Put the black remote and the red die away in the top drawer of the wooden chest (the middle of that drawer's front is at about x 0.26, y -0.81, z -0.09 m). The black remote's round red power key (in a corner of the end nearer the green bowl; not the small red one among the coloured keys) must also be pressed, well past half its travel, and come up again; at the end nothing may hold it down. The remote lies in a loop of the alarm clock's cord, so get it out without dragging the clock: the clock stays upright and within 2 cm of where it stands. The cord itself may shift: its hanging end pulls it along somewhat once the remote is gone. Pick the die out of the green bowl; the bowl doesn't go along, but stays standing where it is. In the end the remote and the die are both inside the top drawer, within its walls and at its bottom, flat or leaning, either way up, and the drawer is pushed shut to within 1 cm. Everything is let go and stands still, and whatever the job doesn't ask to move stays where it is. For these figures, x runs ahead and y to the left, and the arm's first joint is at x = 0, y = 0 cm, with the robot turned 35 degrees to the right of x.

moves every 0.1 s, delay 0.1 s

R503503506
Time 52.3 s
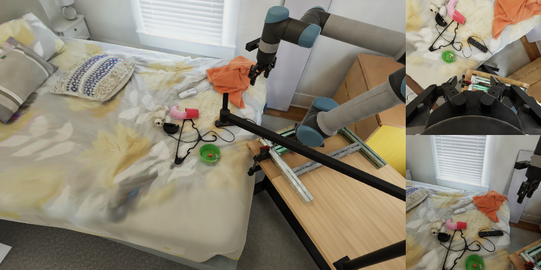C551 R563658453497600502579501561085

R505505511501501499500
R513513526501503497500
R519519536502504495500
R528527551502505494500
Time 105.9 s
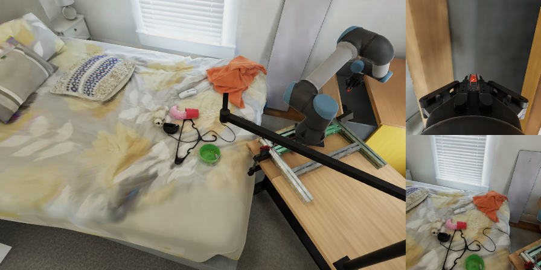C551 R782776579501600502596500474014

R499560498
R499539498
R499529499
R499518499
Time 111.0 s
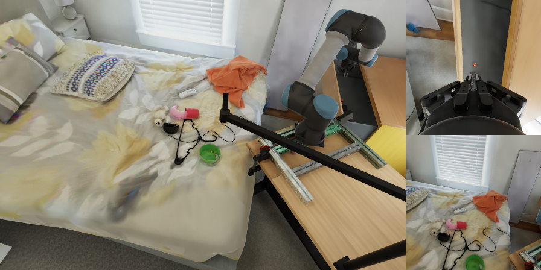C551 R761745585535593493590464475009

R455523511491500466491
R466528508492501471500
R484541502494501478500
R494551500495501482500
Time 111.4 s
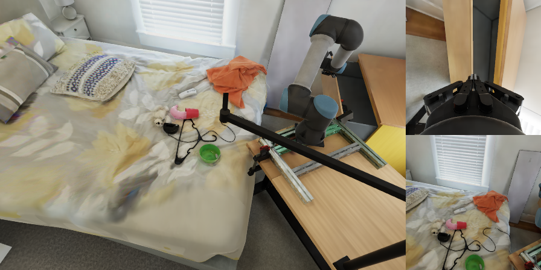C551 R747752590569570483567429480001

R506548497496500488500
R510538497497500491500
R512521496498500496499
R512513496
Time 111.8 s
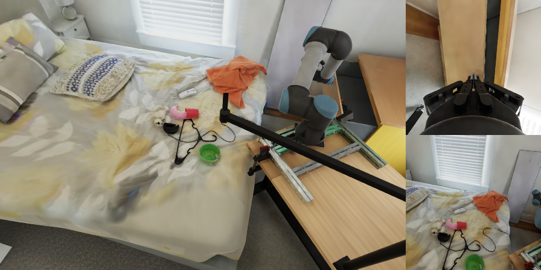C551 R749766590579558480555418483001

R511505495
R510505496
R508505496
R508505496
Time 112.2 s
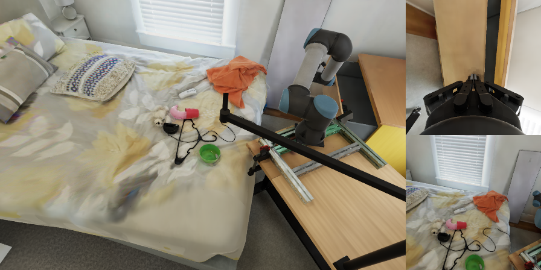C551 R752767589580557480554418483001

R513505495
R517505494
R525505492
R528505491
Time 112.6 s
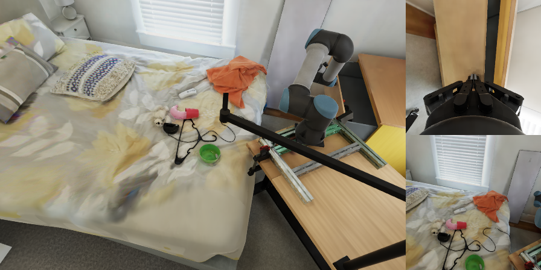C551 R756767588580557480555418483001

R535505489
R539506488
R546506486
R549506485
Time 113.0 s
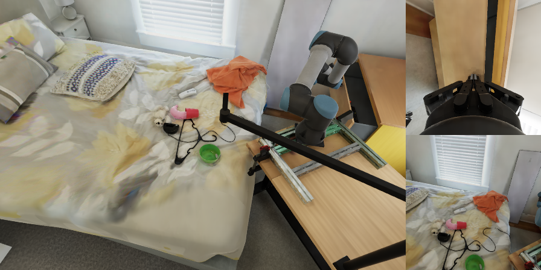C551 R768768584580557480555418483001

R551505485
R551506485
R547506486
R543506487
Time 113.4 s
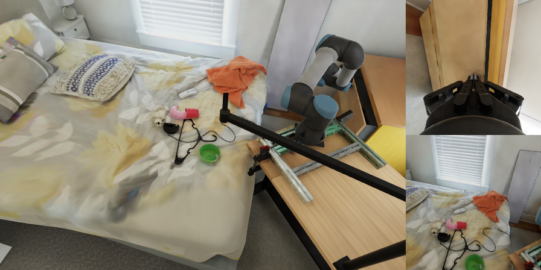C551 R786768580580557480555418483001

R536505488
R532505489
R525505491
R521505492
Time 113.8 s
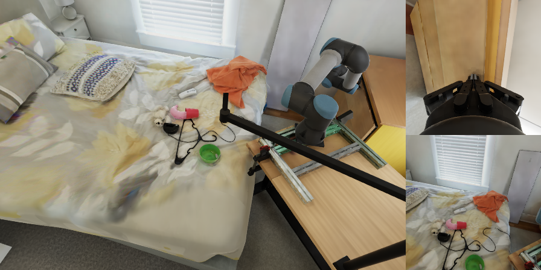C551 R798768576580557480555418483001

R514505494
R510505495
R505505496
R503505497
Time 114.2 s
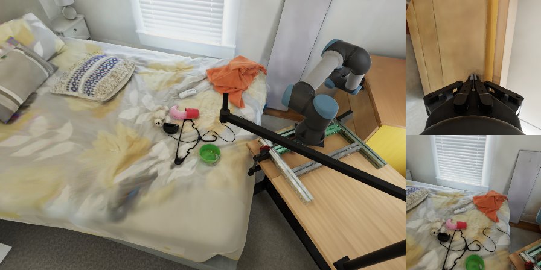C551 R803768575580557480554418483001

R501505497
R501505497
R501505497
R501505497
R501504498
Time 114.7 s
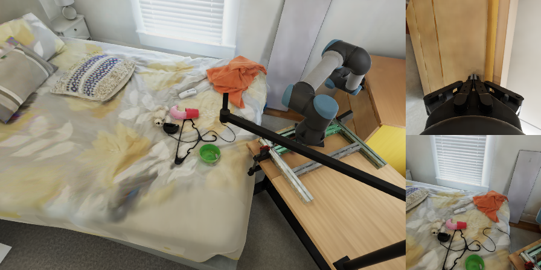C551 R803768575580557480555418483001

R501503499
R500502499
hold
hold
